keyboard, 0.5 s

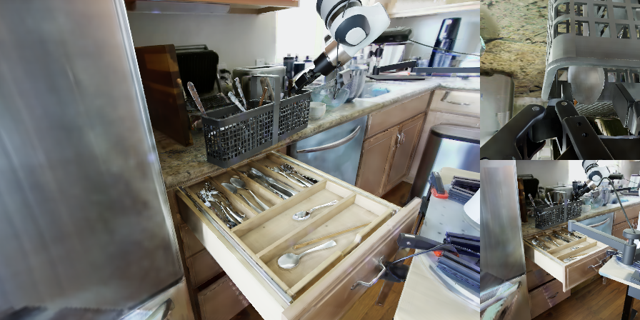R 206 169 940, -61 67 43, -59 -2 -81, 40. Camera 319, -2 44 90, 100 4 0

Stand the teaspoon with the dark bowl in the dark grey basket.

> d13 r13 s8 x1
